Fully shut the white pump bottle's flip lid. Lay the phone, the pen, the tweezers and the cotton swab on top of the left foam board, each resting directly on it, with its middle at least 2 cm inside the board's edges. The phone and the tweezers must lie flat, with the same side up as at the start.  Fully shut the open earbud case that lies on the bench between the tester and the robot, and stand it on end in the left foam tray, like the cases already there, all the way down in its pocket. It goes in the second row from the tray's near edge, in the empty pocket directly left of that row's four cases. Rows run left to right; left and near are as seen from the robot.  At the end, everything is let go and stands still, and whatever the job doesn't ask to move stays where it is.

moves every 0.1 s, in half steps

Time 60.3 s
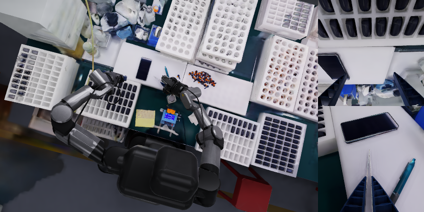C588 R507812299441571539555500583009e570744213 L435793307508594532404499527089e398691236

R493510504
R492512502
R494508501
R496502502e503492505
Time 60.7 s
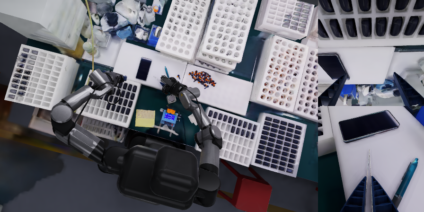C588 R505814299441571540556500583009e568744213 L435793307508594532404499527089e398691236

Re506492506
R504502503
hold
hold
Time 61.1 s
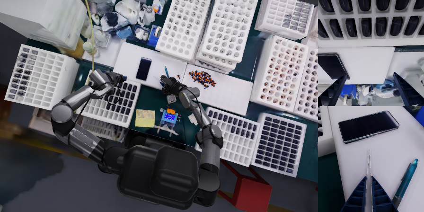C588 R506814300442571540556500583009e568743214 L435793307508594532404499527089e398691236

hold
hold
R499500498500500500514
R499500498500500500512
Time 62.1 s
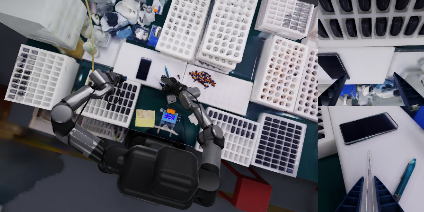C588 R506810298442571540558501582020e572742213 L435793307508594532404499527089e398691236

R521440464498504496500
R523440458495506496500
R531440447492510493500
R536440440491514491500
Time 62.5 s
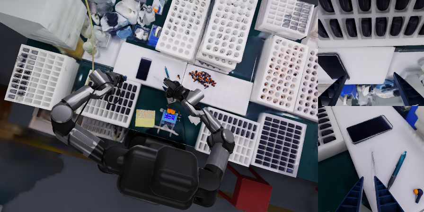C588 R512798289448575541564502577020e585740208 L435793307508594532404499527089e398691236

R543442432490516490500
R547442427489518488500
R552452420488522486500
R555464416486522487500e541488471
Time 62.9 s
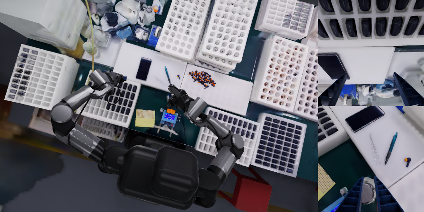C588 R522788273461583540575503566020e596737203 L435793307508594532404499527089e398691236

R557492411487522489500
R560510413487522489500
R558538413487518489500
R552552420488516490500e540488456
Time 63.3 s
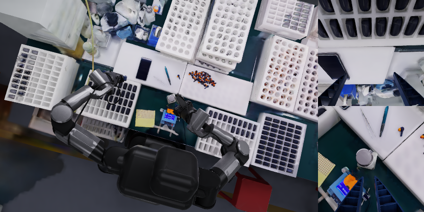C588 R534791257474589538585502553020e602737195 L435793307508594532404499527089e398691236

R543564420489514492500e536488458
R540562426491510491500
R527560427490510494500
R520558431491510496500
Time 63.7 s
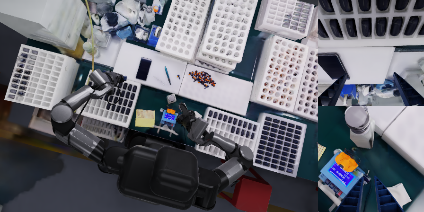C588 R541803243481592535589501546020e607737186 L435793307508594532404499527089e398691236

R507554433494506497500
R499552435494506497500e501512472
R493550436495506498500e497514477
R493548440496504497500
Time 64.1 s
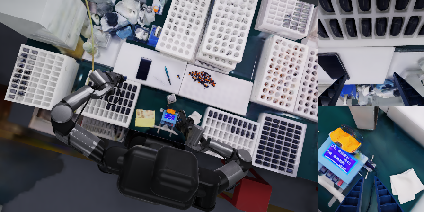C588 R541813231485593533591500541020e607740180 L435793307508594532404499527089e398691236

R494530460
R492510481
hold
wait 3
R497520504498500501494
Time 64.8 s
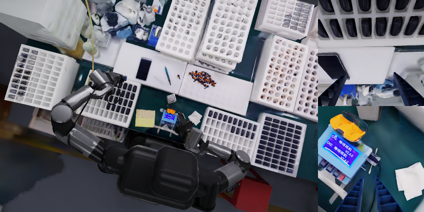C588 R540816228485594532591500541019e606742178 L435793307508594532404499527089e398691236

R497538506498500501494
R498542505499500498494
R498528501
R498522501
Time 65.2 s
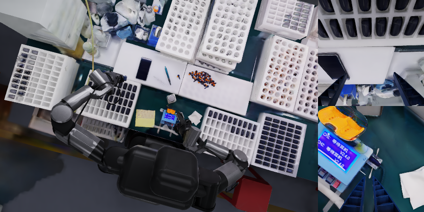C588 R540822229486594532591500541013e604744178 L435793307508594532404499527089e398691236

R499522503
R499520503
R498516501
R499514503
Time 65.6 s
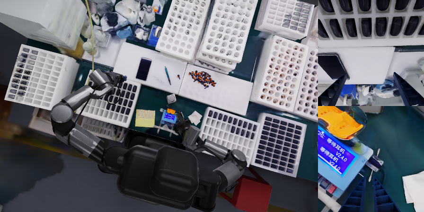C588 R539825230486594531591500541013e603745178 L435793307508594532404499527089e398691236

R499514503
R499514503
R498512501
R498508501
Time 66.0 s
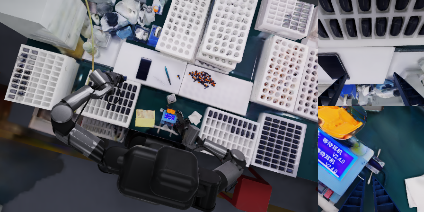C588 R539827230486594532591500541013e602746178 L435793307508594532404499527089e398691236

R500504500
R502504499
R502504499
R504504498
R504504498
R504504498
R503504496
R503504496
R504504498
R504504498
R503504496
R503504496
R504504498
R504504498500500500495
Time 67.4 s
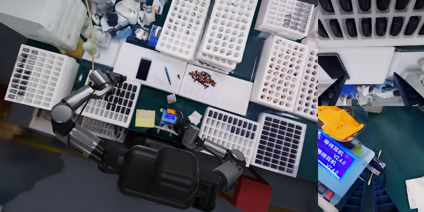C588 R539827231485594532591500541011e602746178 L435793307508594532404499527089e398691236

R503504496500500500495
R504504495499500498495
R504502495497500499495
R504502495497500499495
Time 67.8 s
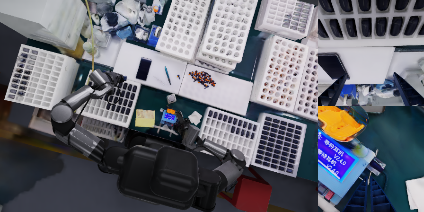C588 R539827231485594532591500541005e602746178 L435793307508594532404499527089e398691236

R503504496
R503502496
R503502496
R503502496499500498507
R503502496
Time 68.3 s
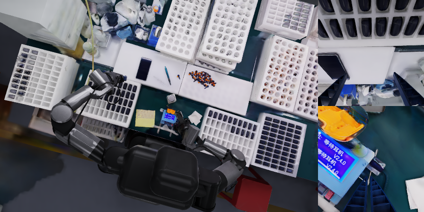C588 R539827231485594532591500541005e602746178 L435793307508594532404499527089e398691236

R503502496
R503502496
R503502496
R503502496
R503502496
R504500491
R508496485
R512496471
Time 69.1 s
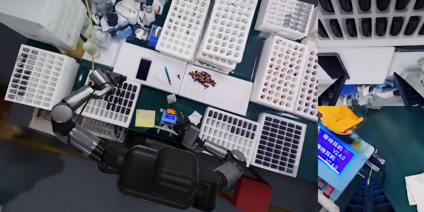C588 R540827229486594531591500541005e603746177 L435793307508594532404499527089e398691236

R515496465
R513498457
R510498456
R498494454
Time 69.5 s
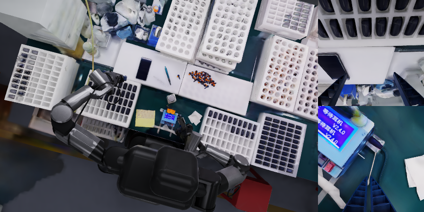C588 R543827220487594531591499541005e606744170 L435793307508594532404499527089e398691236

R489490454e497508452
R491450466e503500462
R496414480
R498436501
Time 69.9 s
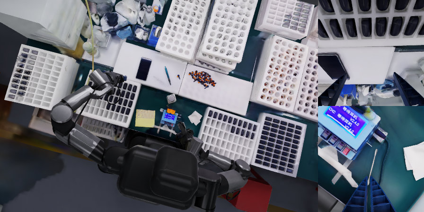C588 R542818213486594530591500541005e608743165 L435793307508594532404499527089e398691236

R497476506
R500494504
R498494505
R498496505
R498496505
R497496504
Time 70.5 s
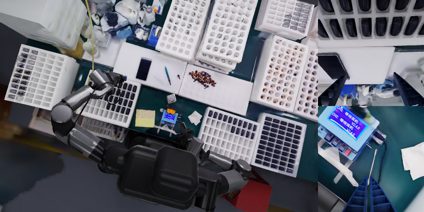C588 R542816214486594531591500541005e608742165 L435793307508594532404499527089e398691236

R497498504
R498500501
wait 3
R506492528
R512486557
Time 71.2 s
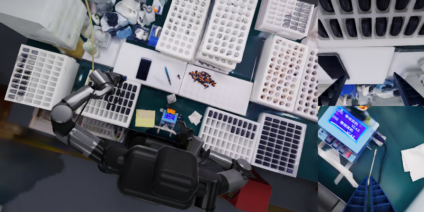C588 R542815217486594530591501541005e608742167 L435793307508594532404499527089e398691236

R518480581
R514486556
R512484557502498499500
R513484563
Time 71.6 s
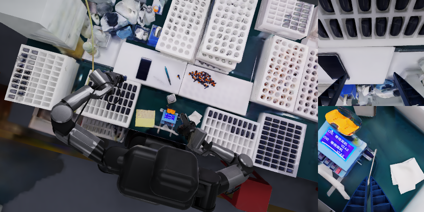C588 R545813228485594530591501542004e609740175 L435793307508594532404499527089e398691236

R517480582504498500500
R511486555
R509486554502496499500e502478542
R504486563500494500500e497476554
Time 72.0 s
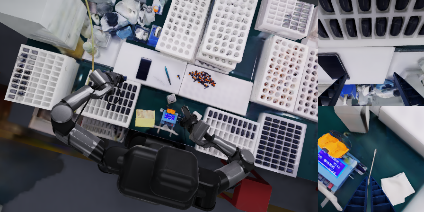C588 R546810240484594530590501544004e609737183 L435793307508594532404499527089e398691236

R509482581504492498500
R505486556
R496488556502494499500
R488490563500488500500
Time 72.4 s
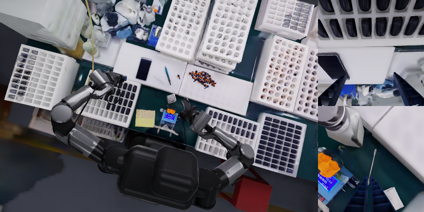C588 R547808252483594529587501549004e607734191 L435793307508594532404499527089e398691236

R487486577502486499500
R493488556502492499500
R489490556500490500500
R484494563500486500500
